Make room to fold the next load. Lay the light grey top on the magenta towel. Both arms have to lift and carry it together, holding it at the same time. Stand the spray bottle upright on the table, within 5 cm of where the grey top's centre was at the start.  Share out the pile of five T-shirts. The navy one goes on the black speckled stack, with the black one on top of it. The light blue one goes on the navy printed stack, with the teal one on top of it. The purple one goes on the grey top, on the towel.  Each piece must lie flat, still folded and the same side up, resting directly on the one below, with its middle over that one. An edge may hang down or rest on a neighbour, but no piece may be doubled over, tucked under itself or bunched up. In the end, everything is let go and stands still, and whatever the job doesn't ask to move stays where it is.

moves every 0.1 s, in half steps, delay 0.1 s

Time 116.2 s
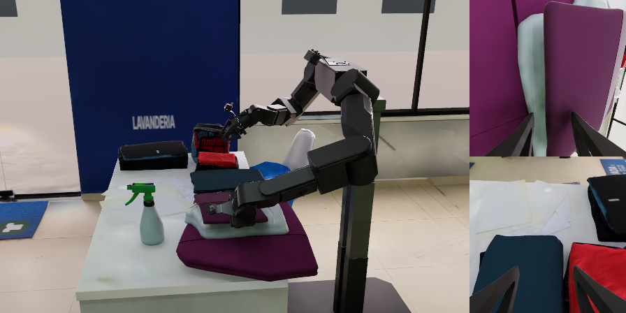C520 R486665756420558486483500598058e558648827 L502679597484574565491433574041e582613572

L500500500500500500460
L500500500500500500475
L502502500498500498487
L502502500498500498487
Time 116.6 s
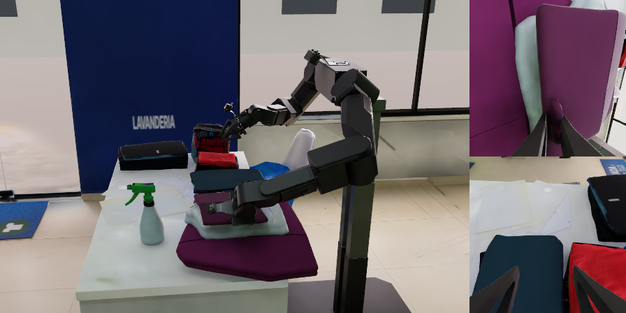C520 R486665756420558486483500598058e558648827 L502678597483574566491433573013e582613572

L500502500500500500487
L500482500504500500490
L500464502506500501490
L497438508
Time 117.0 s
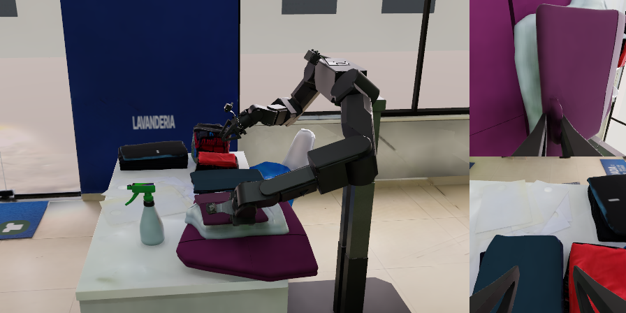C520 R486665756420558486483500598058e558648827 L502678598485573567490431572013e582612572

L495416514
L487394529499502508490
L485392545497502506490
L492428537497504506490
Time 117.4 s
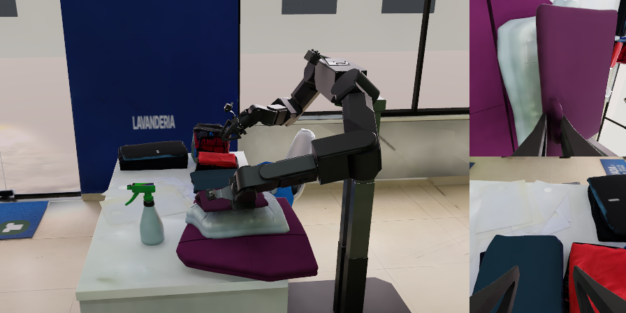C520 R486665756420558486483500598058e558648827 L502665601485573567487431572013e585608571

L494460517499506508490e508500499
L500486498e508506499
L496492498
L498496498
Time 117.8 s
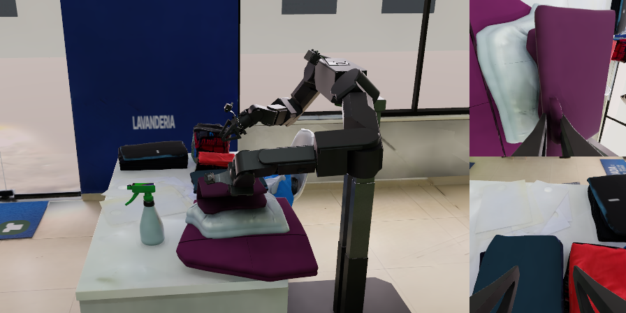C520 R486665756420558486483500598058e558648827 L501658605485573567491431572013e586607570

L498494496
L498496498
L498496500
L498496500
hold
